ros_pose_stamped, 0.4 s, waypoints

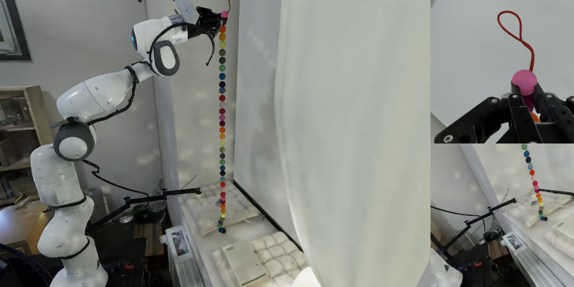R 613 157 1086, 93 24 28, 37 -55 -75, 17. Camera 392 -695 896, 21 92 -34, 98 -22 0
pose: {position: {x: 0.6132, y: 0.1569, z: 1.0856}, orientation: {x: -0.571, y: 0.187, z: -0.671, w: 0.434}}
gripper: {position: 0.0169}

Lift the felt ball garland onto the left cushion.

pose: {position: {x: 0.5792, y: 0.2619, z: 1.1195}, orientation: {x: -0.532, y: 0.144, z: -0.646, w: 0.527}}
gripper: {position: 0.0000}
